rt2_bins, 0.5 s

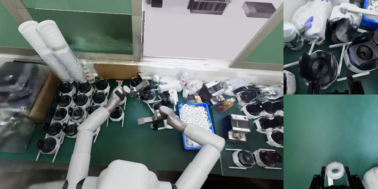R 407 -136 69, -1 11 -99, 99 17 1, 41. L 635 -70 139, 29 -66 -69, -91 -41 1, 56. Camera 79 -39 1172, 48 1 -88, 6 -100 2

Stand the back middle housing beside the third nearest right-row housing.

0 128 128 128 128 128 128 255 128 128 128 128 128 128 50
